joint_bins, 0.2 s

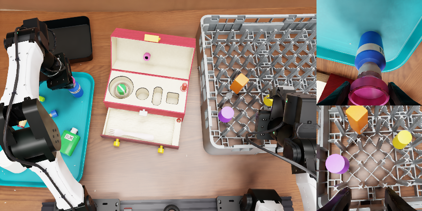R joints -3 53 55 -61 0 0, 236 -265 215, 55 -4 -83, -6 -100 0, 31. L joints 14 120 103 -72 10 -92, 402 313 114, 5 -16 -99, 97 25 0, 36. Camera 32 36 907, 33 -1 -94, -2 -100 1

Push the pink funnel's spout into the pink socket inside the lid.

128 128 128 128 128 128 93 128 129 130 127 128 128 90
